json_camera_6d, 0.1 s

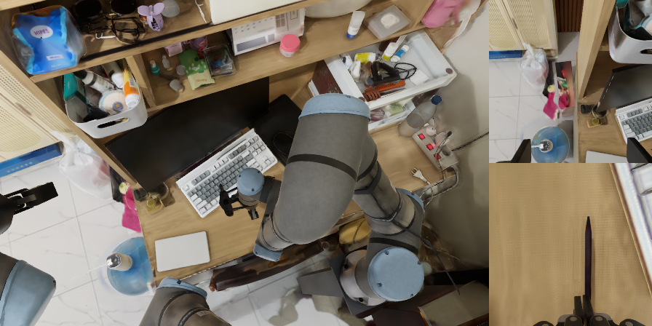R 16 160 1184, 0 36 93, -31 -89 34, 5. L -406 64 600, -16 -10 98, 94 -33 12, 87. Camera 1202, 0 -37 -93
{"right": {"position": [0.016, 0.160, 1.184], "rotation": [-0.950, 0.291, -0.111, -0.311, -0.887, 0.342], "gripper": 0.005}, "left": {"position": [-0.406, 0.064, 0.600], "rotation": [-0.310, -0.939, -0.150, 0.937, -0.328, 0.117], "gripper": 0.087}}

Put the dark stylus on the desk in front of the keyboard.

{"right": {"position": [0.005, 0.182, 1.184], "rotation": [-0.942, 0.314, -0.119, -0.336, -0.879, 0.339], "gripper": 0.000}, "left": {"position": [-0.406, 0.064, 0.600], "rotation": [-0.310, -0.939, -0.150, 0.937, -0.328, 0.117], "gripper": 0.087}}
